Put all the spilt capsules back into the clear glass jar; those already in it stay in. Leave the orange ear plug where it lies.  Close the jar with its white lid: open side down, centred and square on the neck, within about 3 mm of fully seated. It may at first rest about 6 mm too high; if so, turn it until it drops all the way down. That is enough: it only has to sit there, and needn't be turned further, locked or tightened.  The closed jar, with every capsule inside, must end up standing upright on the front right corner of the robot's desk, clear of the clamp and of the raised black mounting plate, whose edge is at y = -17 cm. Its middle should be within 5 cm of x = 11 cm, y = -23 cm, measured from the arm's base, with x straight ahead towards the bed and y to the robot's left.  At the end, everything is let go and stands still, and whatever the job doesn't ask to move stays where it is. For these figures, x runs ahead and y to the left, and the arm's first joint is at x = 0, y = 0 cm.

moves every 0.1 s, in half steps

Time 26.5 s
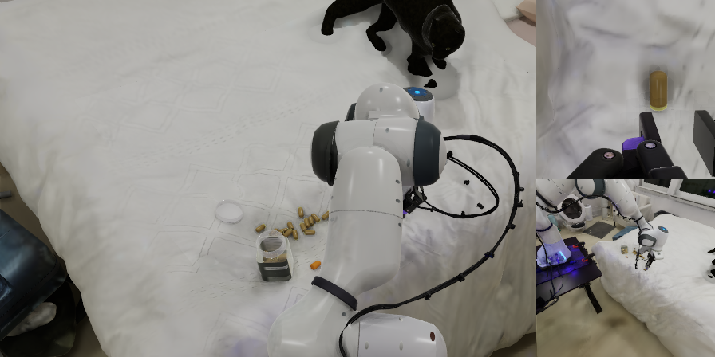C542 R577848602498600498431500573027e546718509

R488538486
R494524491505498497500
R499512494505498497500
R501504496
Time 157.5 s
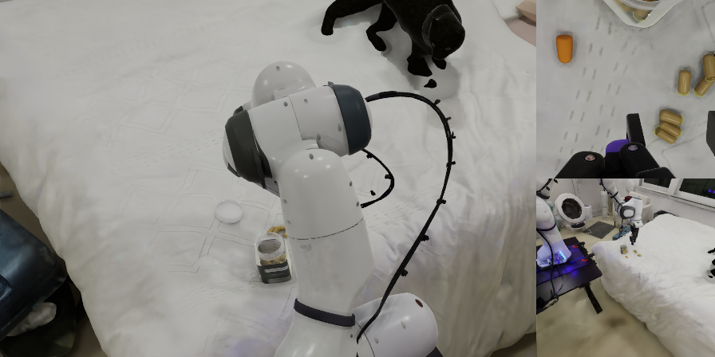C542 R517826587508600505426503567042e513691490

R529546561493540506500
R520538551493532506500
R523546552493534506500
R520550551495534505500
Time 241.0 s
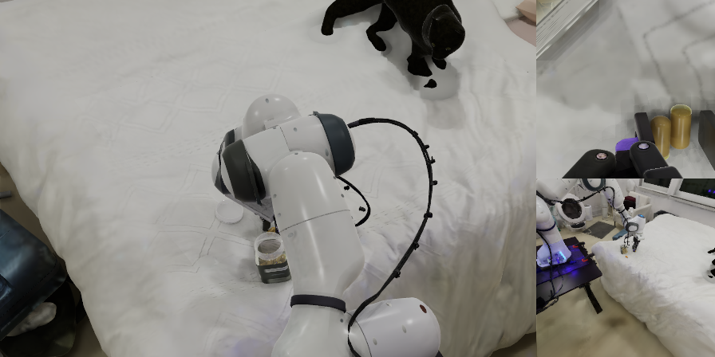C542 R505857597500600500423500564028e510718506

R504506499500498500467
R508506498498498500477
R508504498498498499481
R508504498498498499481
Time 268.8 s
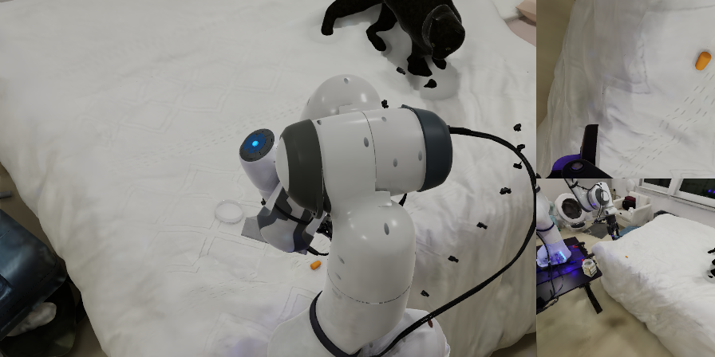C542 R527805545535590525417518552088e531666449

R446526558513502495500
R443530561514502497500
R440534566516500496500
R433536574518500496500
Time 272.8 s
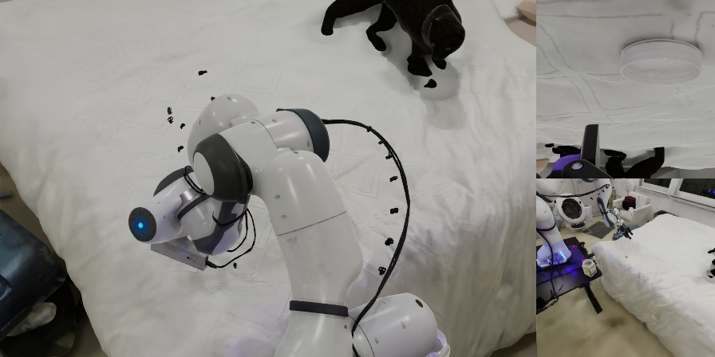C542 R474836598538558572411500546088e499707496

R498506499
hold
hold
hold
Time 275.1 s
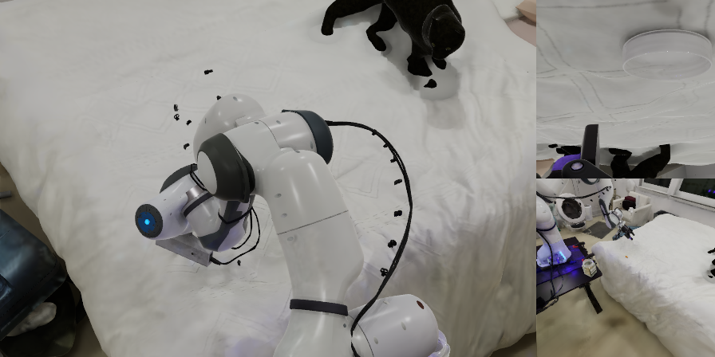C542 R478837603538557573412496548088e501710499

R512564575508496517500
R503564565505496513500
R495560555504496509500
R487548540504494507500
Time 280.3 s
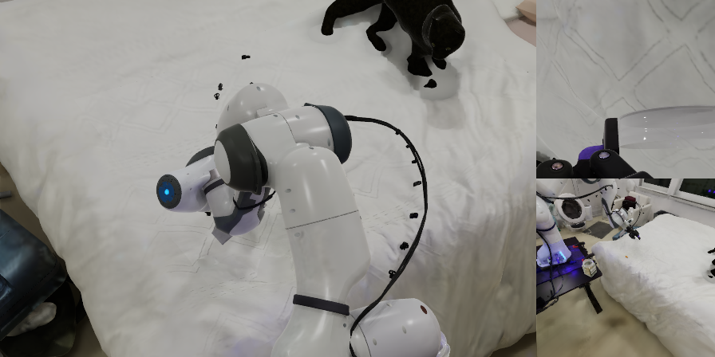C542 R494832608547560565431570484067e508707500

R526490496475478463490
R525490494474480461490
R525490494474480461490
R523490494476480460490
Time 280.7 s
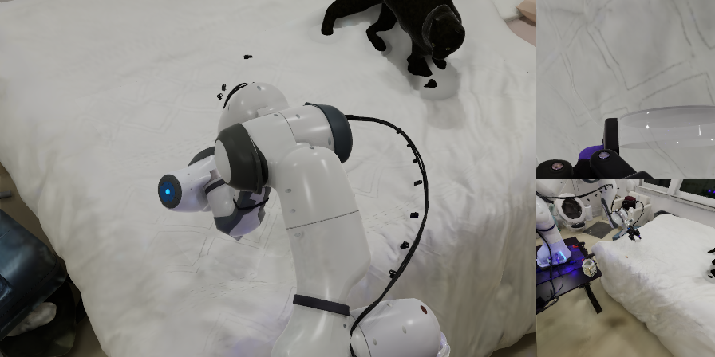C542 R498832607551559563449580467067e508706500

R523490494477480462490
R523488494477480462490
R521488495477480462490
R520488497477482464490
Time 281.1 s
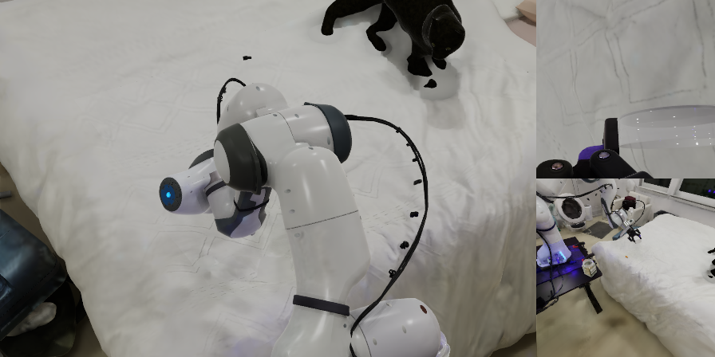C542 R502831606555556562474582450067e507706500

R516488498483486473490
R514490499484486475490
R516488498483486473490
R512488499486488477490
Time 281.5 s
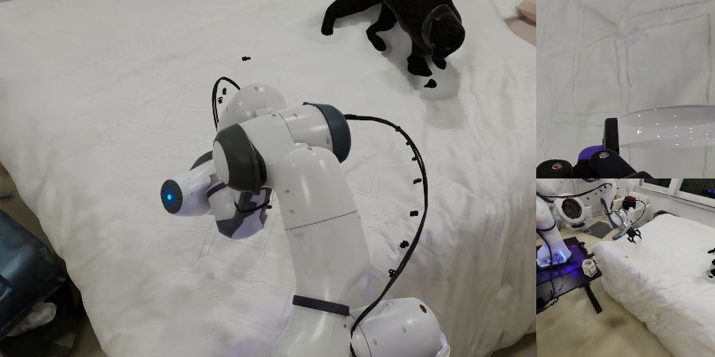C542 R504830606557553562490580440067e507706499

R508490500489490480490
R504490501495494489490
R500492502499498494490
R499492504
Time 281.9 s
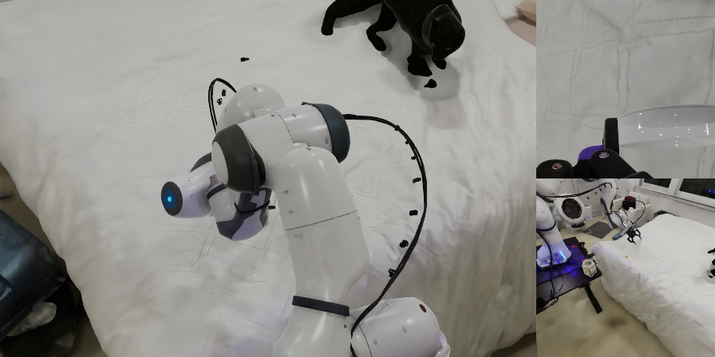C542 R505830605558552562497577437067e507706499

R499492504
R499492504
R499494504
R497496503
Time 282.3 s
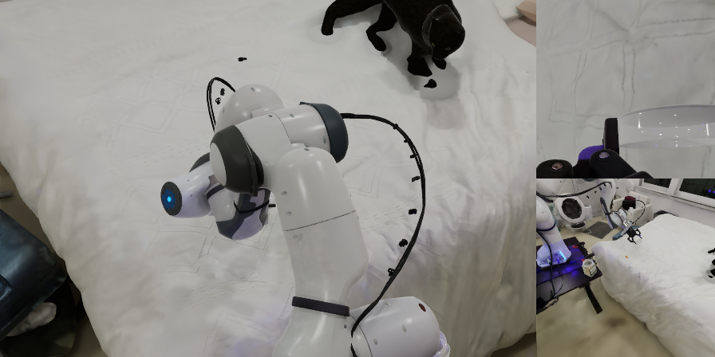C542 R505829606559551563499578437067e506705499

hold
hold
hold
hold
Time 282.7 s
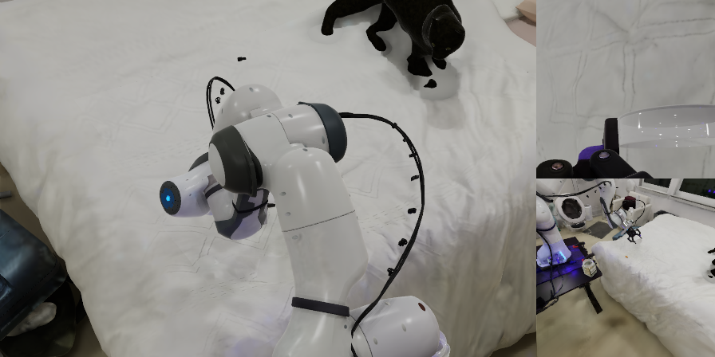C542 R505829605559551562498578437067e506705498

R500502502
R499502502
R499502502
R499502502
R499502502
R499502502
R499504502
R499504502
R499504502
R499504502
R499504502
R500504500
R500504500
R500504500
R504506499497496495490
R506508501493494489490
R512512499487488479490
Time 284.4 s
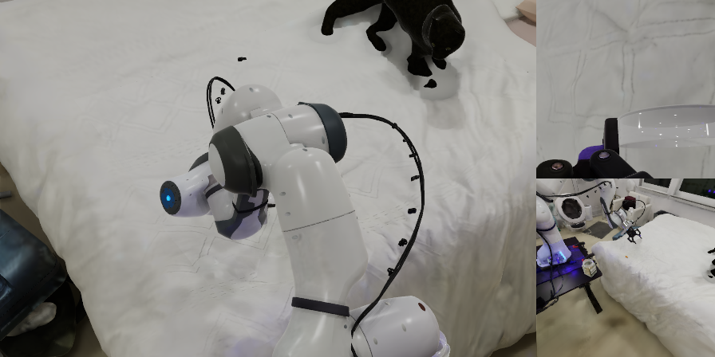C542 R505829605559552562499577436067e505706499

R516512498480482470490
R520512499479476462490
R520512499477472456490
R521510501476470452490
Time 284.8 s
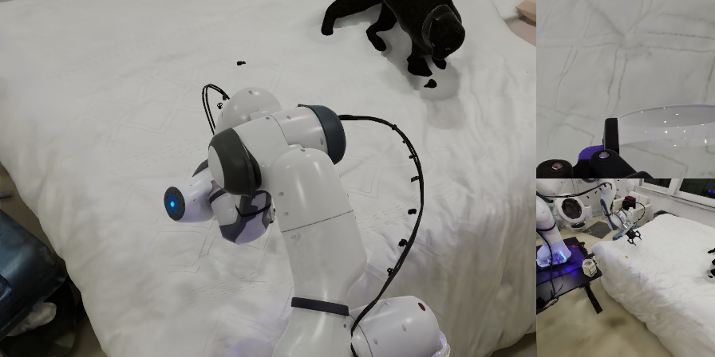C542 R508832605560550562516568429067e505707499

R520508499476470450490
R520506497476470450490
R520504497476470450490
R522504497478470450490
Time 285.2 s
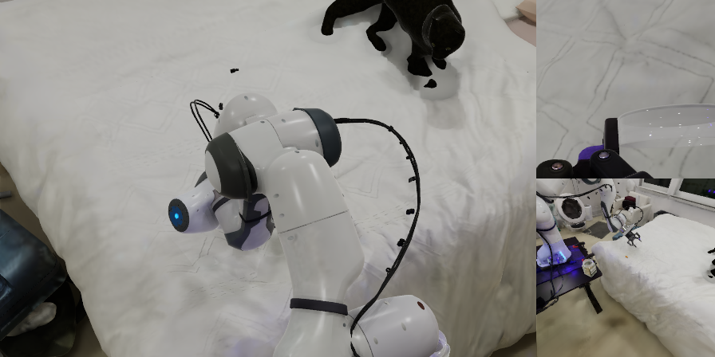C542 R511835605561546564539553424067e504710500

R522504497478470450490
R521504495476470450490
R519504495476470450490
R518504496476470450490
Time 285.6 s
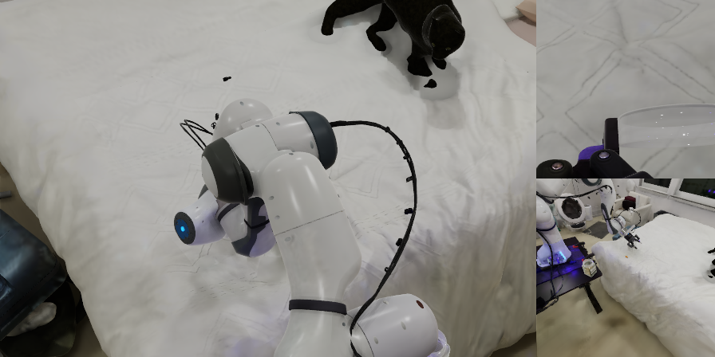C542 R514838604562542567558533426067e502712501

R517504494478470450490
R515506494478470450490
R513506495478470450490
R513522495482476461490
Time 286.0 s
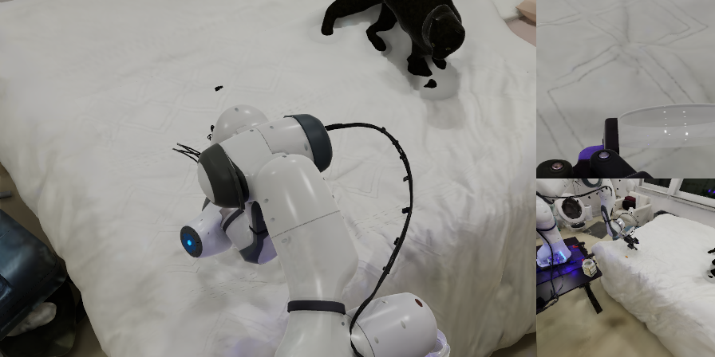C542 R517841603561538570572510432067e500715501

R516536496489482470490
R512544497495488479490
R507546502498492484490
R500528508502494489490
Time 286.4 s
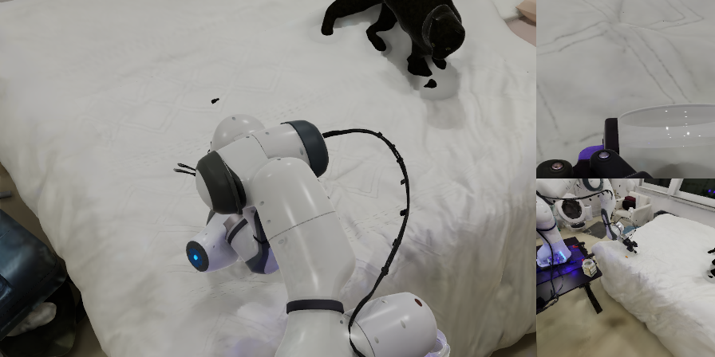C542 R519847601561537570575502434067e499719502

R495512514504494491490
R493496514504494493490
R493490514504494493490
R495494512504494493490
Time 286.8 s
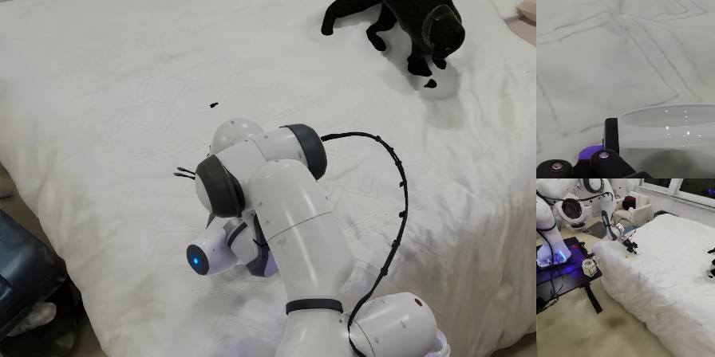C542 R519850602560537571576501435067e499722503

R496502509504496493490
R498510507502496493490
R497516505503496495490
R497512505503496495490
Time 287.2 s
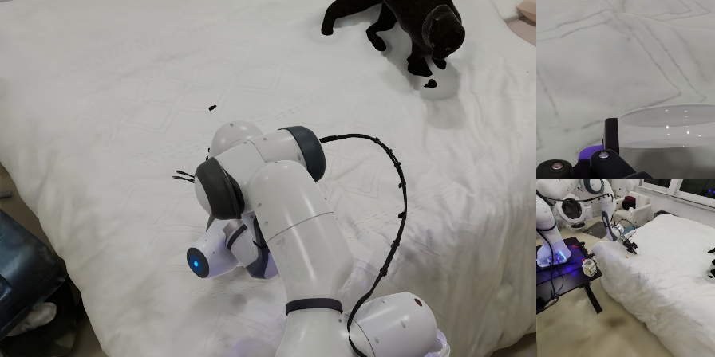C542 R519851602560536571576500435067e498723503

R498506507
R498500507503498497521
R498498507503498497521
R498498507503498497521
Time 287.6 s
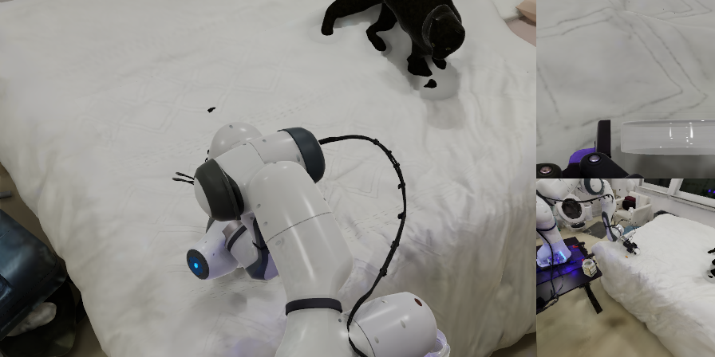C542 R519852602560535571576500435080e498724504

R497498505503498497513
R497500503
hold
hold
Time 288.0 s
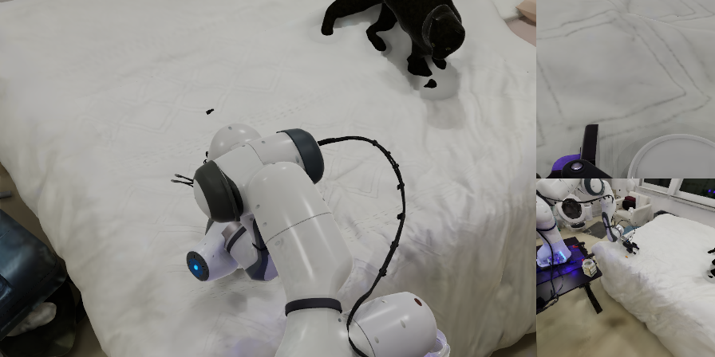C542 R519852603560534572577499436088e498725504

hold
hold
hold
hold
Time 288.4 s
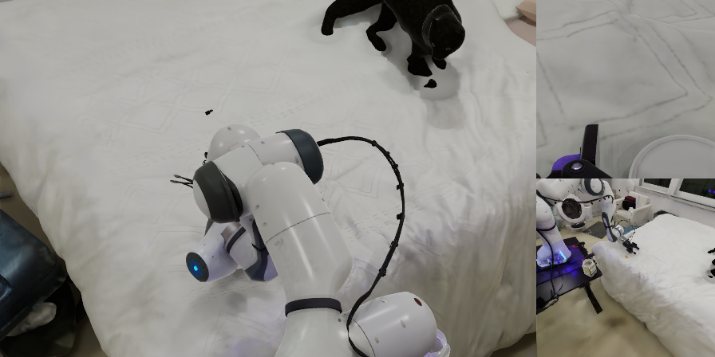C542 R518852603560534572577500436088e498725504

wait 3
R502492500495502505500
R502484500490506509500
R499470496482512519500
R498458490474518527500
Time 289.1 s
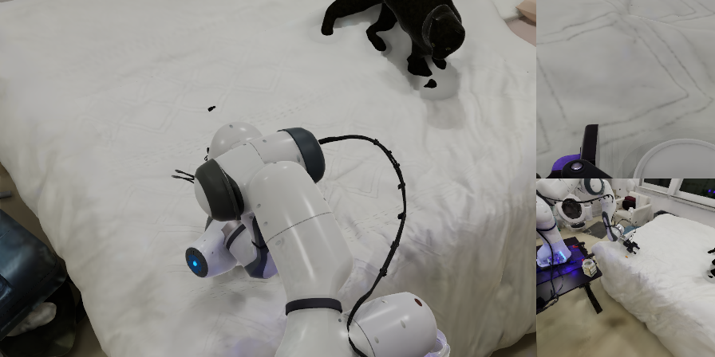C542 R518850604561537570575502434088e499723504

R487452480465520533500
R478452470460522538500
R469462456460520538500
R465472447461518536500
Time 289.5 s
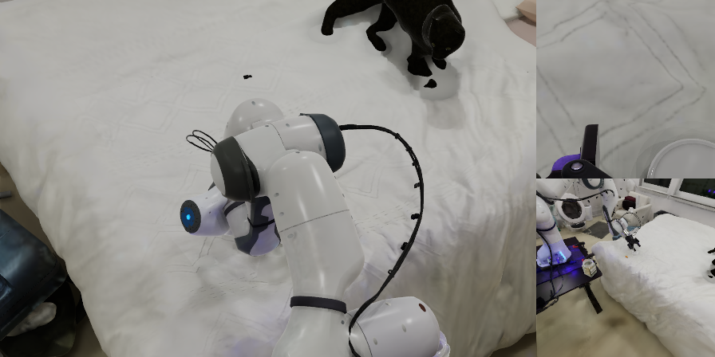C542 R515845603560556556567503425088e506714503

R465482447468512530500
R468488450471510525500
R473492455474508521500
R476492460478506520500
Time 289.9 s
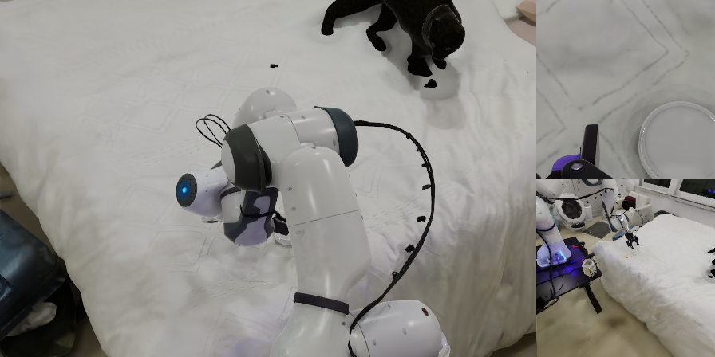C542 R511844598557568546561502421088e511709503

R479490464479504517500
R482488467483504516500
R482488469483504516500
R482486469483504516500
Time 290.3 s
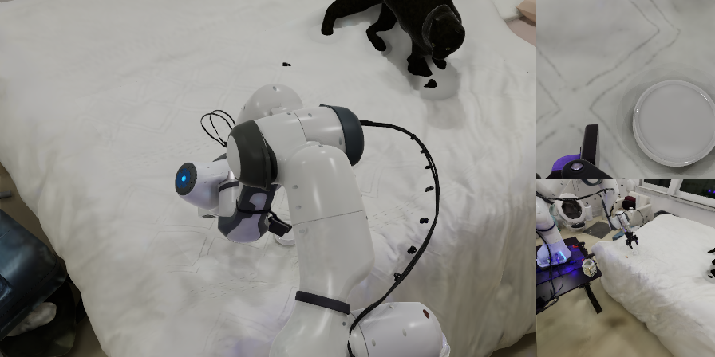C542 R509844596555574540558501418088e513708503

R485488473485502514500
R489488478488500511500
R491488481492498508500
R493490481492496508500
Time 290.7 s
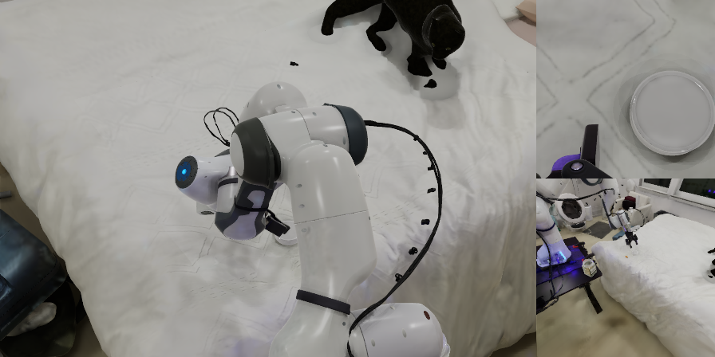C542 R508844595553576537556501417088e514707502

R493490481491496506500
R494488483493496506500
R497488486495498505500
R498490490
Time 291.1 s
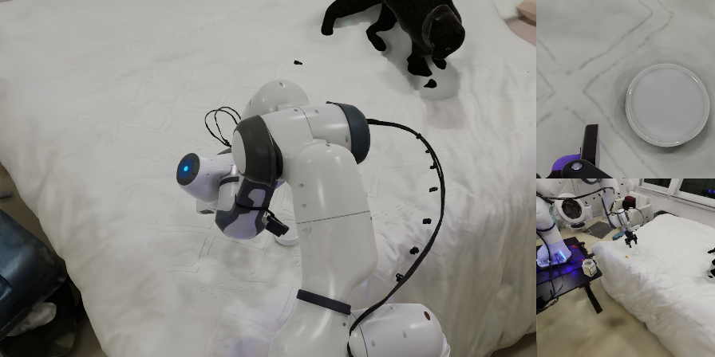C542 R507843593551578536558500418088e515706502

R499494494
hold
hold
R500504500
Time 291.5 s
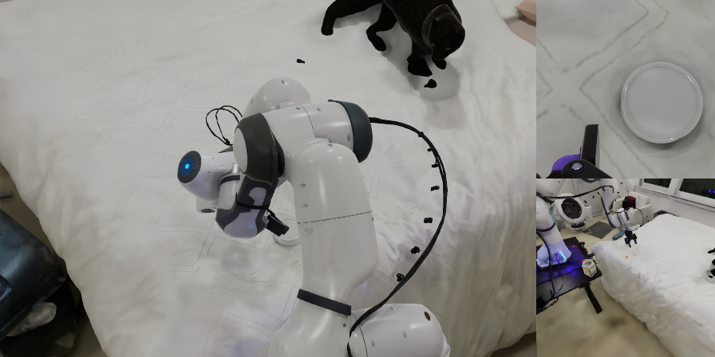C542 R507842592550579535558500418088e515704501

R500504502
R499504504
R499504504
R499504504
R499504504
R499504504
R499504504
R499502504
R499502504
R499504504
R499502504
R499502504
R499502504
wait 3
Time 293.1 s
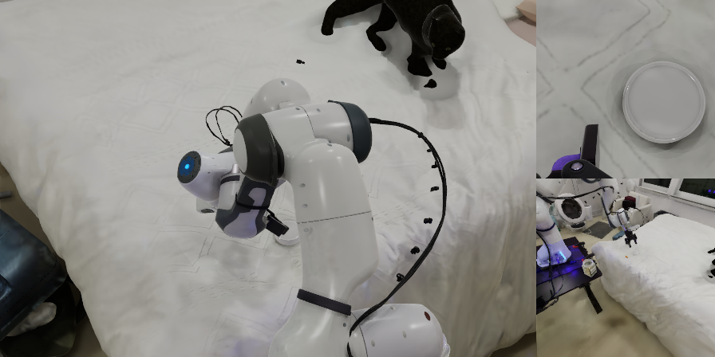C542 R507842593550579535558500418088e515705501

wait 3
R504504501497502505500
R507508504494504508500
R514518509488506519500
R518528514482508527500
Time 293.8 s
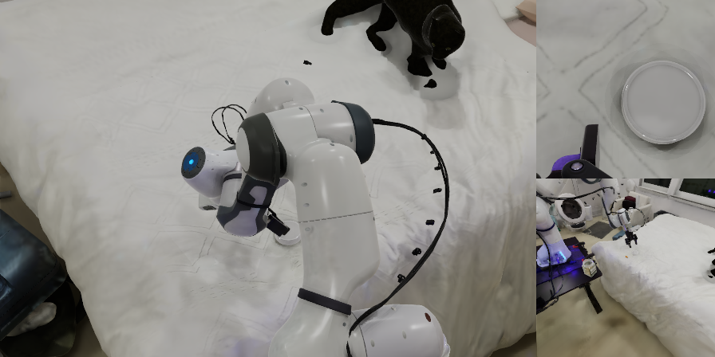C542 R508843593548582532555500416088e518705502

R523534517479508532500
R523538519477508534500
R521540520482506529500
R515540519487502522500
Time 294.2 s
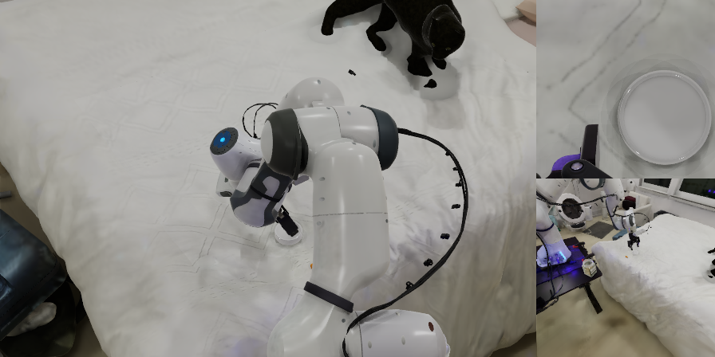C542 R513848596536591521550500413088e526709506

R510542516493500512500
R505542513496498507500
R496530509497496505500
R494518508
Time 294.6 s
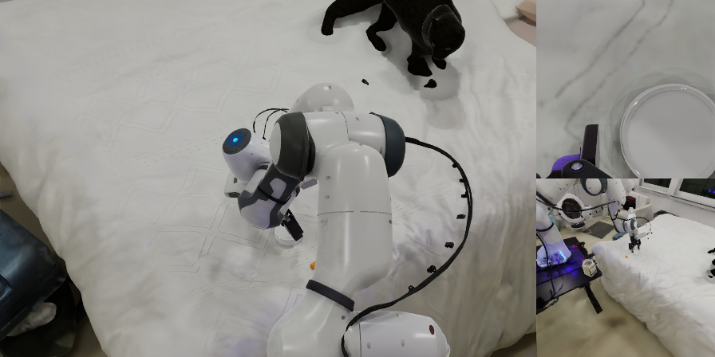C542 R515853597533592519549500413088e529713508

R493508506
R495502505
R495500503
R496500501
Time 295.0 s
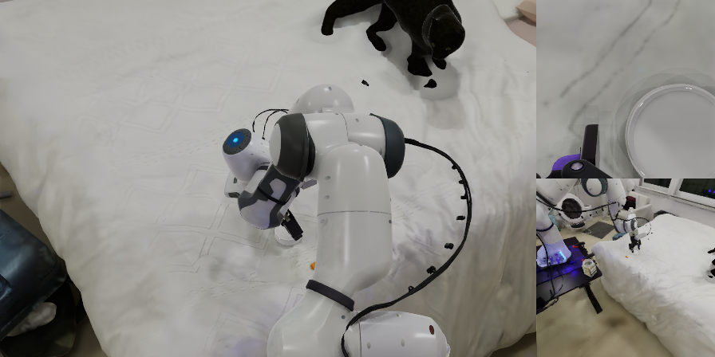C542 R515854598533592519550500413088e530714508

hold
hold
R499508496
R501516494
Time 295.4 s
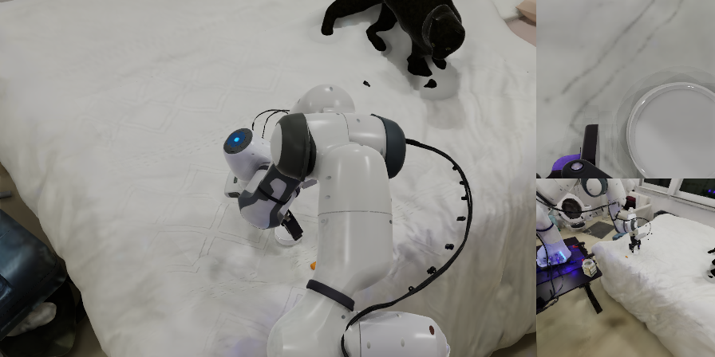C542 R514854598532593519551500414088e530714508

R500520492
R500522492
R502518493
R503512497
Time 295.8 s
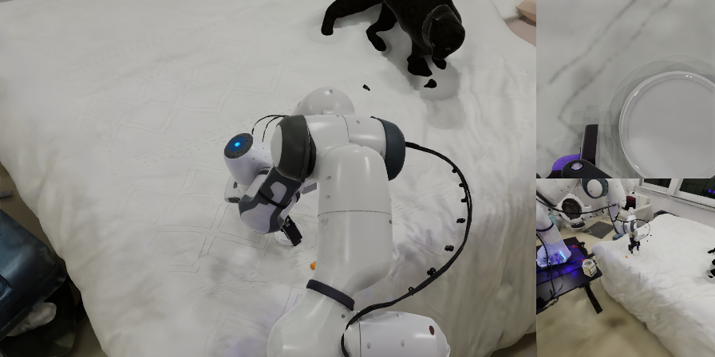C542 R514857596531593518551500414088e530715509

R504506501503502497460
R507502502503502497460
R507500504503502497460
R507498504503502497460
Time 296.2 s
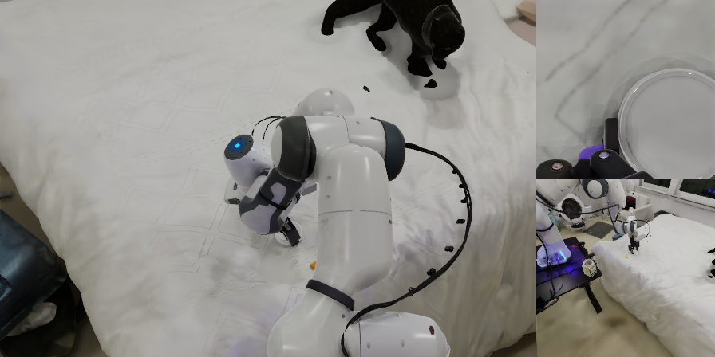C542 R514858596531594518551499414067e530716509

R507498504503502497460
R507500502503502497460
R505500503503500497460
hold
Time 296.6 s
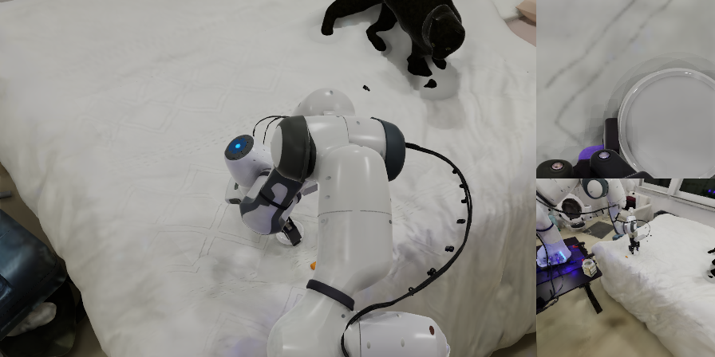C542 R515858596531593518550500414067e530716509

hold
hold
hold
R500480498
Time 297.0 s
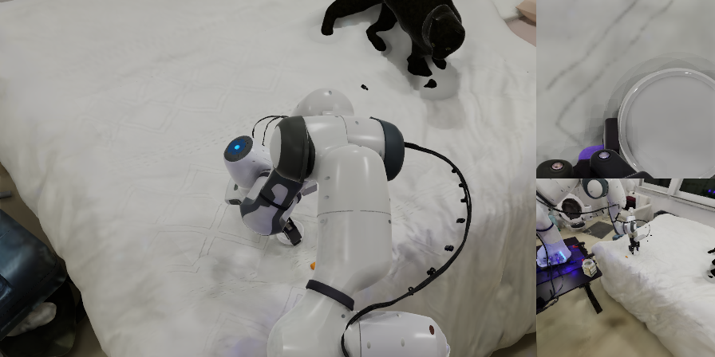C542 R515858597532593519551500414067e530716509

R500460498
R505424488500504500490
R511390477500510500490e504410456
R525372449498526500490e508388440
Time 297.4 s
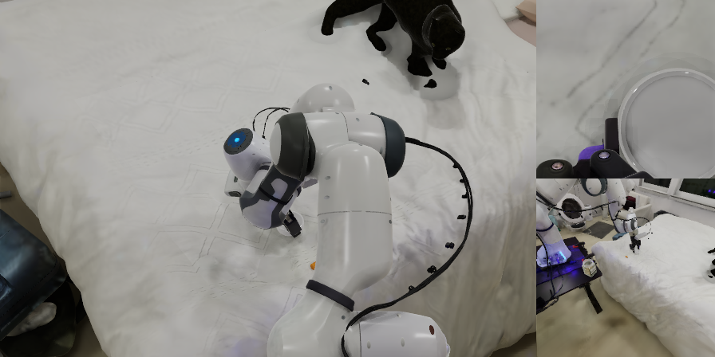C542 R515853599532592521550502413067e530713508

R538366419494540501490
R553370395494550499490
R558376381492554500490
R544410399492538500490
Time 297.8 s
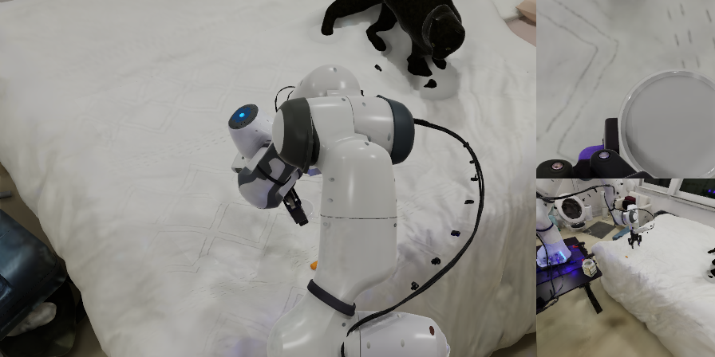C542 R521835591535593514528504404067e531698499

R543412395492540500490
R544412391492544502490
R550404381492552502490
R553394376494554501490
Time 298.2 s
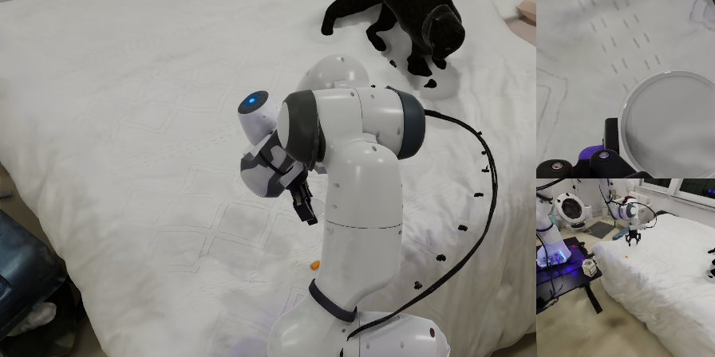C542 R527824582536593505506503400067e533688491

R556396372494554501490
R557400367494554501490
R555414368494552501490
R551426371494548501490
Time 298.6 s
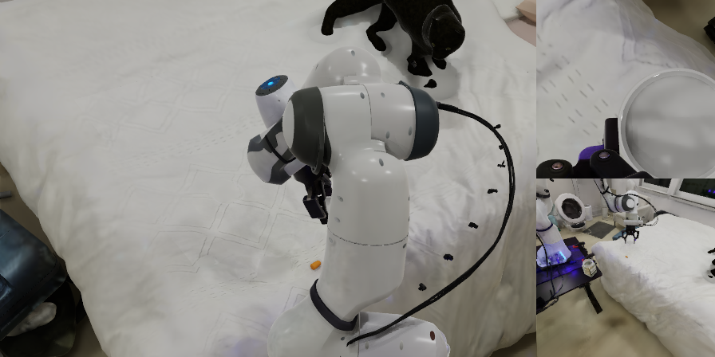C542 R536812569536593496479504402067e534679480

R540442385494540501490
R539448388494540501490
R541452387494540501490
R538458394494536501490
